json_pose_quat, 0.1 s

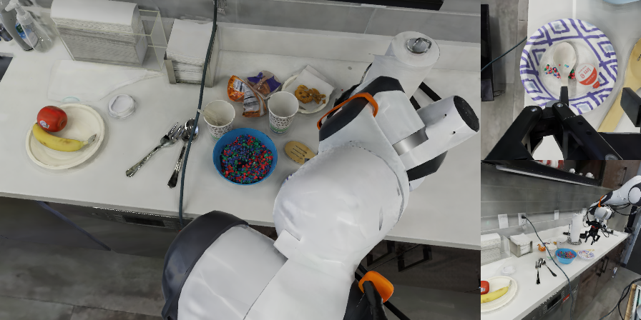R 517 -290 123, 6 41 -91, 100 -8 3, 58. Camera 162 -67 915, 45 1 -89, 2 -100 0
{"arm": {"position": [0.517, -0.290, 0.123], "rotation": [0.135, -0.717, -0.664, -0.165], "gripper": 0.058}}

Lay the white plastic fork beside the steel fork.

{"arm": {"position": [0.538, -0.242, 0.158], "rotation": [0.132, -0.718, -0.669, -0.139], "gripper": 0.088}}
